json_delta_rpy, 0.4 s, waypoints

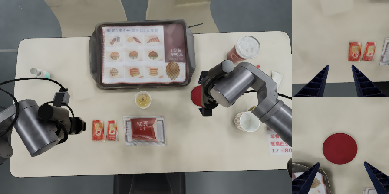R 385 -218 42, 0 0 -100, -100 -1 0, 103. L 261 263 114, -1 -1 -100, 3 -100 1, 54. Camera 299 2 860, 10 0 -100, 0 -100 0

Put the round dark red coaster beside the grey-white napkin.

{"right": {"position": {"x": 2.2, "y": -15.4, "z": -9.5}, "rotation": {"roll": -0.3, "pitch": 0.0, "yaw": -1.2}, "grip": 1.00}, "left": {"position": {"x": 0.0, "y": 0.1, "z": 0.0}, "grip": 0.51}}
